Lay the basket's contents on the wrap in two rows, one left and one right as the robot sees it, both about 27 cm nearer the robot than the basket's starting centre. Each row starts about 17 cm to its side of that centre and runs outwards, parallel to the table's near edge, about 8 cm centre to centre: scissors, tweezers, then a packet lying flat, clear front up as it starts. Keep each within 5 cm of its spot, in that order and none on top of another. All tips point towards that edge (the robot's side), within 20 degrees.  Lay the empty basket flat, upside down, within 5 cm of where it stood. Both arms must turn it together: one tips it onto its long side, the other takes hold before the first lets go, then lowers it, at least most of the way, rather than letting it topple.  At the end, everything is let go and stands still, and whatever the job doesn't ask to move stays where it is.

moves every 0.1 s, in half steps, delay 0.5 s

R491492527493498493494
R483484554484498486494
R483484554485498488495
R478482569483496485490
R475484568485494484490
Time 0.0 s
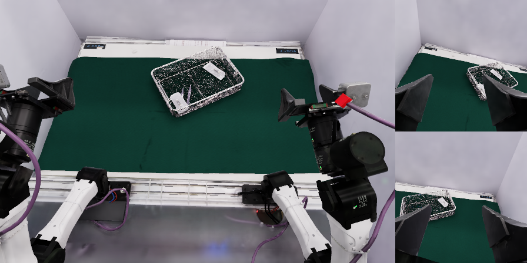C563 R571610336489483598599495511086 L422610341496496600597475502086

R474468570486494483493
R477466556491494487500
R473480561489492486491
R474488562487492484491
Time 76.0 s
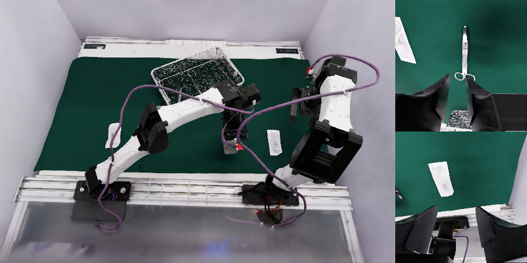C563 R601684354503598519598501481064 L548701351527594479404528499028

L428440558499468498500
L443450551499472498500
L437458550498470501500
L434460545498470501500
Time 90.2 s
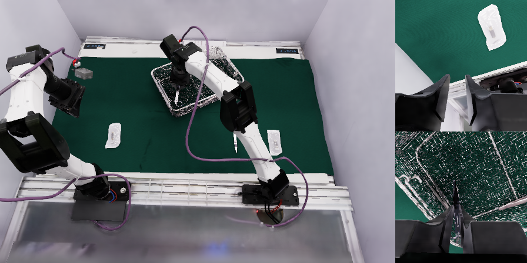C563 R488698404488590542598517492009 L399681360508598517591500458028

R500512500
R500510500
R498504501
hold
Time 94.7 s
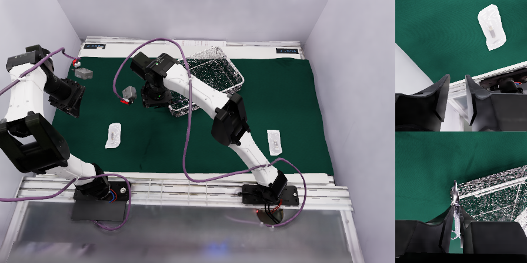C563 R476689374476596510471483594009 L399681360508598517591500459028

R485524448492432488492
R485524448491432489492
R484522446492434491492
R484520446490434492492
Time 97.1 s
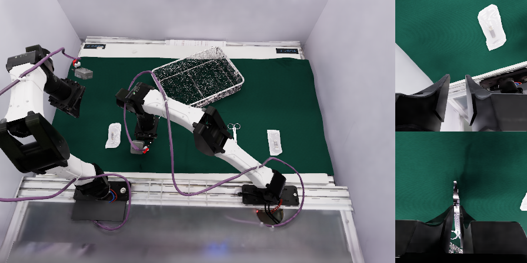C563 R462710354494598481400495507009 L399681360508598517591500459028

R516510473489496490492
R516510473489494490492
R514504474488494493492
R514506474488494493492
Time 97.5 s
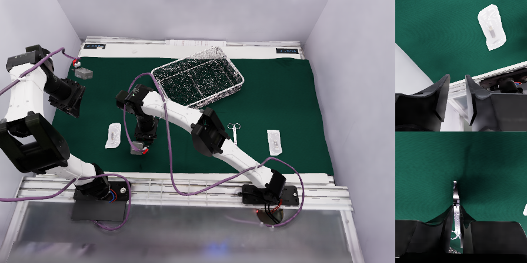C563 R462713354495598480400496507009 L399681360508598517591500459028

R514508477490496492492
R511508481491496494492
R508508487495498496492
R504506495
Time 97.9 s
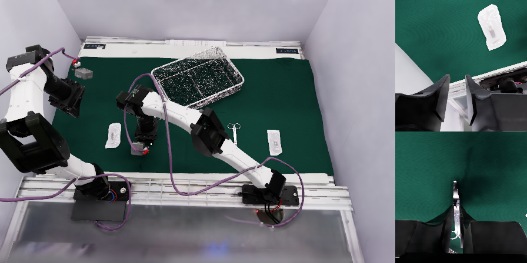C563 R462714354496598479400497506009 L399681360508598517591500459028

hold
hold
hold
hold
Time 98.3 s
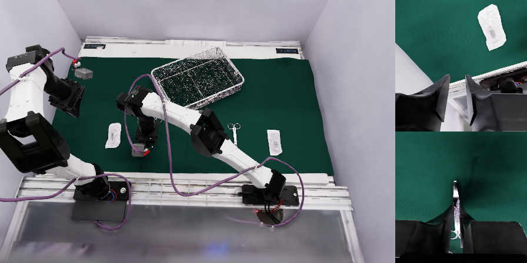C563 R463714351499597476400500505009 L399681360508598517591500459028

R499496503
R499494503
R499494503
R499494503
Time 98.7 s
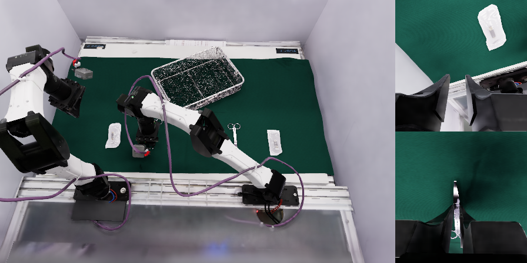C563 R464715351500597474400501504009 L399681360508598517591500459028

R499494503
R499494503
R499494503
R499494503500500500520
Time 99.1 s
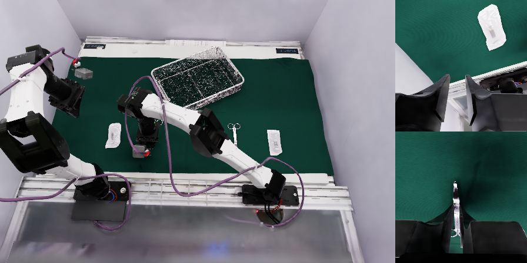C563 R464716351500597474400501504009 L399681360508598517591500459028

R499494503500500500520
R499494503500500500518
hold
R501504502
R503506501
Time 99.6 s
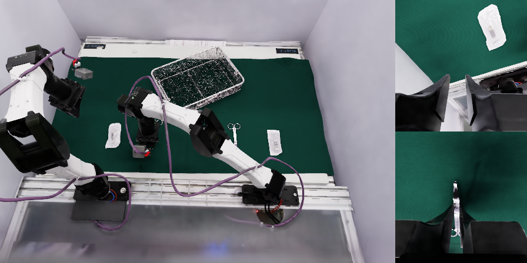C563 R464716351500597474400501504009 L399681360508598517591500459028

R503510501
R506494498501500502500
R503468498504500507500
R502418499511500517500
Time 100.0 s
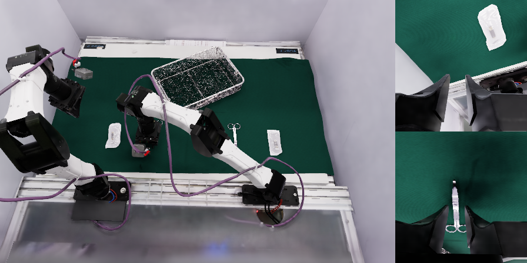C563 R463714351498597475400499504028 L399681360508598517591500459028

R487358506518500531500
R482360509519500533500
R484352515518506536500
R492370517515512531500
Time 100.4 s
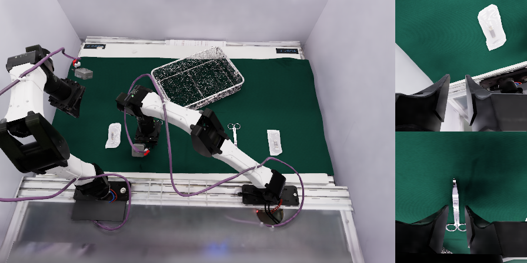C563 R464714350500597474400501504028 L399681360508598517591500459028

R501400528509526525500
R502412537505540523500
R504424547501552523500
R503430553499558524500
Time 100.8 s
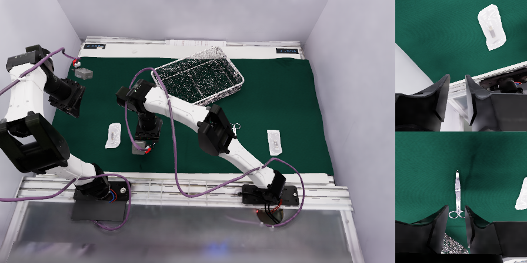C563 R464701350492597479400492504028 L399681360508598517591500459028

R501440549497560525500
R497444547496560527500
R496452545493560526495
R498460544491562523495
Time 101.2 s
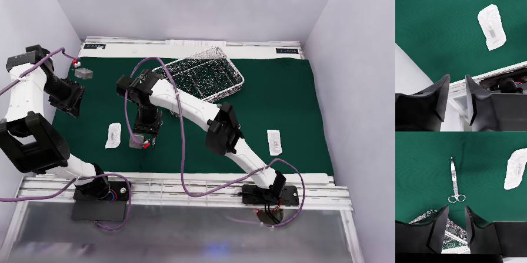C563 R465690353483597483402485513028 L399681360508598517591500459028

R499470543490562521494
R499474543488562522500
R497476543488560522500
R497474543489560524500
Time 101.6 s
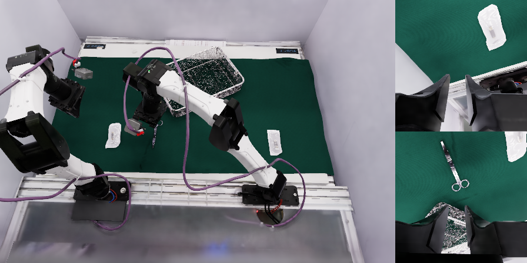C563 R468686360474596488410481539027 L399681360508598517591500459028

R496468545490560525500
R495468544487560525500
R495464544489558526500
R493464545489558526500
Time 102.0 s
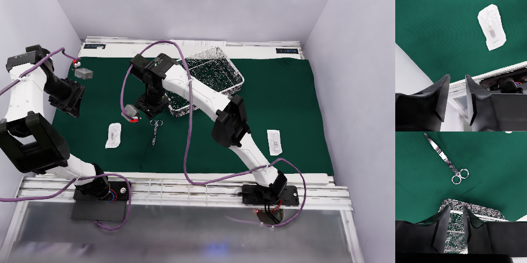C563 R470686367468594490425481564021 L399681360508598517591500459028

R493466545489558526494
R495468544487558528494
R495470544487558528495
R495466544487558528500
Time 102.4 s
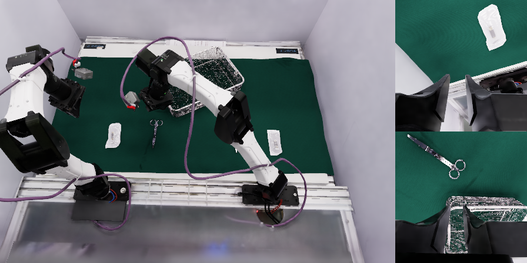C563 R473688373463593494447485583021 L399681360508598517591500459028

R493458545488558529500
R491454544489556531500
R493456545487556532500
R494456547487556532500
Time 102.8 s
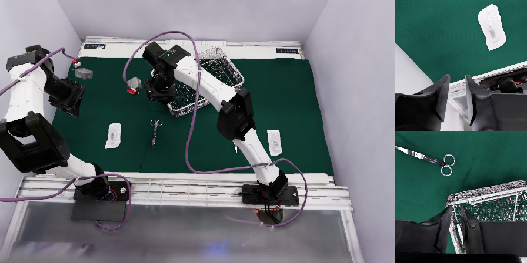C563 R475688378457590497472490596016 L399681360508598517591500459028

R493452548487556532495
R494448549488556534495
R493448548488554534500
R493450548488554534500
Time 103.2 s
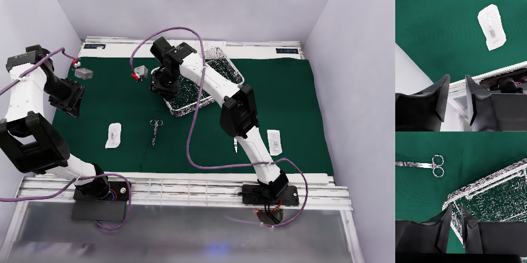C563 R478690384453588501500498600015 L399681360508598517591500459028

R494446549488554534500
R493444552490554535500
R495442551490552535500
R496440553490552535500
